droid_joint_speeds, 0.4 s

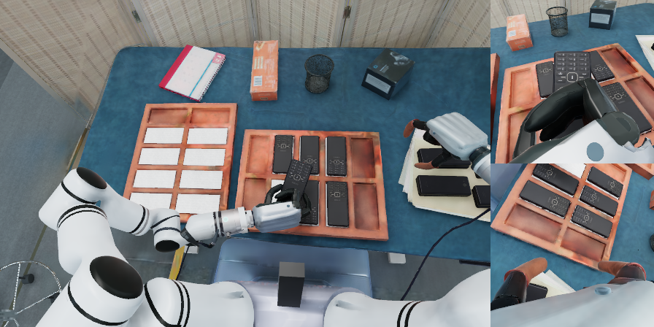R joints 36 -60 -8 -87 -89 67 16, 394 -283 180, 4 56 -83, 91 32 27, 65, tips -6 81 134, -13 139 147, -18 83 83, -33 84 73, -48 86 62. L joints -42 -95 2 -89 117 56 89, 289 1 140, 80 -23 -55, -30 -95 -5, 54, tips 11 86 127, 27 131 147, 33 80 94, 46 78 77, 62 74 66. Camera 3 2 889, 43 15 -89, 9 -99 -12

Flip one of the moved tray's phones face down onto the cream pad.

[0.14, -0.04, -0.08, 0.37, -0.50, 0.33, 0.91, 0.29, 0.000, 0.000, 0.000, 0.000, 0.000, 0.000, 0.000, 0.000, 0.000, 0.000, 0.000, 0.000, 0.000, 0.000, 0.000, -0.21, 0.06, 0.00, 0.19, 0.35, 0.25, 0.06, 0.67, 0.000, 0.000, 0.000, 0.000, 0.000, 0.000, 0.000, 0.000, 0.000, 0.000, 0.000, 0.000, 0.000, 0.000, 0.000]
